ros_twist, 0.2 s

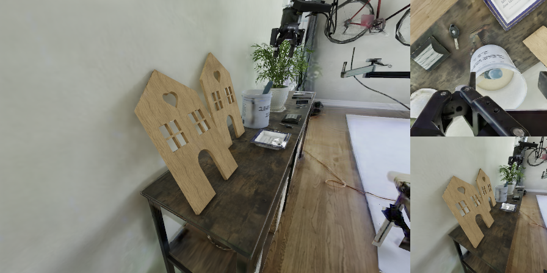R 556 -405 353, 10 -3 -99, 62 78 4, 73. Camera 380 435 363, 53 -73 -42, -82 -57 -6

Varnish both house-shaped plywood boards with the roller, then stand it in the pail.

twist: {linear: {x: 0.002, y: 0.000, z: 0.001}, angular: {x: 0.00, y: 0.00, z: 0.00}}
gripper: {position: 0.073}
